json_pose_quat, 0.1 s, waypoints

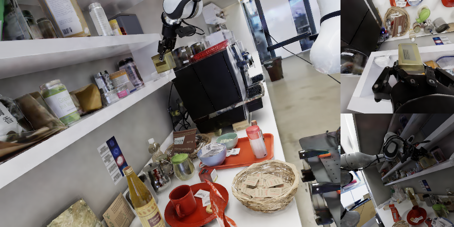R 662 -366 580, 60 -17 -78, 22 98 -4, 68. Camera 253 757 551, 39 -90 -20, -88 -30 -37
{"arm": {"position": [0.662, -0.366, 0.580], "rotation": [0.328, 0.097, 0.938, -0.055], "gripper": 0.068}}

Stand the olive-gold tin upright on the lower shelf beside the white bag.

{"arm": {"position": [0.728, -0.406, 0.580], "rotation": [0.336, 0.156, 0.927, -0.056], "gripper": 0.028}}
